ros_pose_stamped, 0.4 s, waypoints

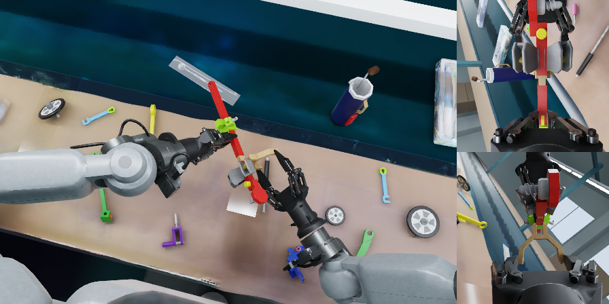R 399 -56 170, 71 71 -1, 44 -43 79, 74. L 425 33 205, 56 -56 -61, -43 43 -79, 14. Camera 136 -28 1060, 28 7 -96, 24 -97 0
right_pose: {position: {x: 0.3993, y: -0.0564, z: 0.1698}, orientation: {x: 0.471, y: 0.532, z: 0.702, w: 0.043}}
right_gripper: {position: 0.0743}
left_pose: {position: {x: 0.4249, y: 0.0334, z: 0.2053}, orientation: {x: -0.343, y: 0.829, z: -0.408, w: 0.167}}
left_gripper: {position: 0.0139}

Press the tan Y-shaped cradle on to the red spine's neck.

right_pose: {position: {x: 0.3971, y: -0.0506, z: 0.1759}, orientation: {x: 0.471, y: 0.530, z: 0.703, w: 0.043}}
right_gripper: {position: 0.0635}
left_pose: {position: {x: 0.4248, y: 0.0334, z: 0.2051}, orientation: {x: -0.343, y: 0.829, z: -0.409, w: 0.167}}
left_gripper: {position: 0.0000}
